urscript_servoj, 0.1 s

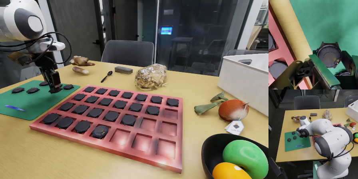R joints 7 10 20 -131 -9 140 45, 470 240 52, 1 -2 -100, 20 98 -2, 46. Camera 156 -345 330, 78 41 -47, 46 -89 -2
servoj([0.1278, 0.1660, 0.3459, -2.2892, -0.1525, 2.4392, 0.7815])
rq_move(116)

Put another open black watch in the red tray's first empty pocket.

servoj([0.0711, 0.0490, 0.3264, -2.3995, -0.0893, 2.4051, 0.6069])
rq_move(237)
